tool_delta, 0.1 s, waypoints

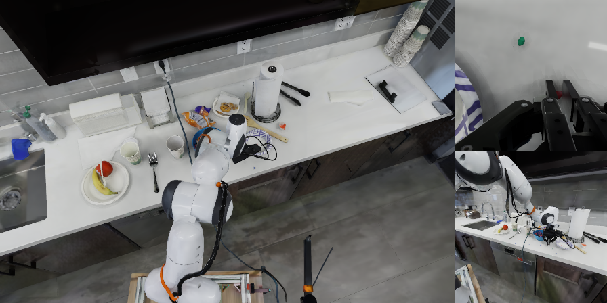R 39 1347 681, 0 100 0, -87 0 -49, 13. Camera 1360, 0 88 47, 100 0 0

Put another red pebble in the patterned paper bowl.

R501503501499500500487
